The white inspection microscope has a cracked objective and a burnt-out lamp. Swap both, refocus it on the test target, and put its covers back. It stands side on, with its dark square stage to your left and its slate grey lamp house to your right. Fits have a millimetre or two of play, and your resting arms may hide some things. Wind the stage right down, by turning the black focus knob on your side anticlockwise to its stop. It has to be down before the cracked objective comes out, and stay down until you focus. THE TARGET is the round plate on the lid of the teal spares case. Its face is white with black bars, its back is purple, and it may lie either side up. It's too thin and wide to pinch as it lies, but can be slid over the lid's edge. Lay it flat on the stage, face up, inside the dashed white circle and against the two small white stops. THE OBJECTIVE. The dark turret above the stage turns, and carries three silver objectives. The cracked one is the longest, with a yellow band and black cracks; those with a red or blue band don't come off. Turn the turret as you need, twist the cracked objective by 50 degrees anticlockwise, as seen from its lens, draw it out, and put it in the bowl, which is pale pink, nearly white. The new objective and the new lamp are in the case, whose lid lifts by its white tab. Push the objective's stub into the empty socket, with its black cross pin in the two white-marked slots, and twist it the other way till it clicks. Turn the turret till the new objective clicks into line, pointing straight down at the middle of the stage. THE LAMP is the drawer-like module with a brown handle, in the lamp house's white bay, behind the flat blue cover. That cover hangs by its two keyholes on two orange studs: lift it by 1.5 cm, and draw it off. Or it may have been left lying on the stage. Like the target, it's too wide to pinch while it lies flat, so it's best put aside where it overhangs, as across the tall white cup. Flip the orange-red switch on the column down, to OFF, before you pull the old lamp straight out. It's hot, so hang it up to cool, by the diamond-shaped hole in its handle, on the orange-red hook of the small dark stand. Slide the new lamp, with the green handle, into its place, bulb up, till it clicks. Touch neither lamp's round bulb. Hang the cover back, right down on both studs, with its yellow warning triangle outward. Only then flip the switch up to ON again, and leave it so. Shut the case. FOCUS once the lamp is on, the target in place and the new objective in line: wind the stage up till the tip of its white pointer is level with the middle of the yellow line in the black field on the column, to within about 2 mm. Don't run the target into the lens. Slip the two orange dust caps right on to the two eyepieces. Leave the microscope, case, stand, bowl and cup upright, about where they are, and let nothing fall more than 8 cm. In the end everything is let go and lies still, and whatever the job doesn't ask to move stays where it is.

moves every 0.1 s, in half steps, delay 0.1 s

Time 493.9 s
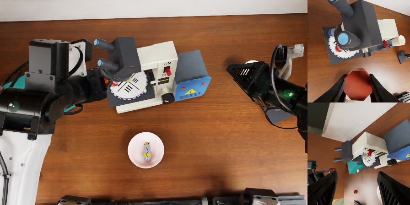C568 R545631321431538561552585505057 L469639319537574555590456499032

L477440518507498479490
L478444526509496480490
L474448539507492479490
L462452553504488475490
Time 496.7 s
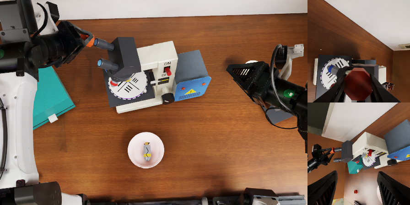C568 R545631321431538561552585505057 L457639348545562565569430519032

hold
hold
hold
L504504501
L511506502500504500490
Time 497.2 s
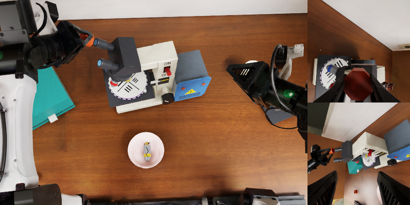C568 R545631321431538561552585505057 L457638348545561565569430519032

L514510502
L514512502
L516518501
L516520501
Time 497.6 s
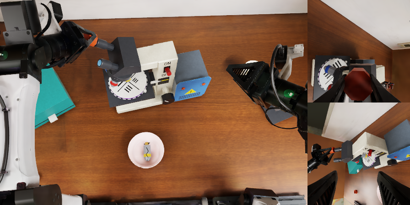C568 R545631321431538561552585505057 L459639348546561565569430517032

L514518502
L516518501
L519522503496504499490
L521526505493504497490
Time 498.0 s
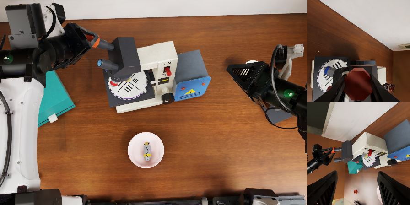C568 R545631321431538561552585505057 L460640348544560567570431517032

L525530506493506497490
L529534505493506495490
L529534505493506495490
L527534506491508495490
